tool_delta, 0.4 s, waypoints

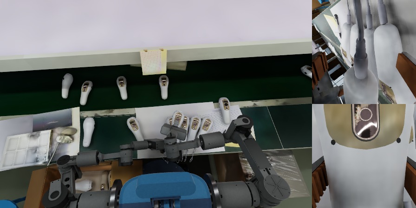R 97 1024 358, 17 86 49, 95 0 -32, 51. L 68 1038 271, 83 52 21, -56 77 31, 61. Camera 1124, -2 89 46, 100 2 0

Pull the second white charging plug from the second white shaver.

R500500500500500500458 L500500500500501501456
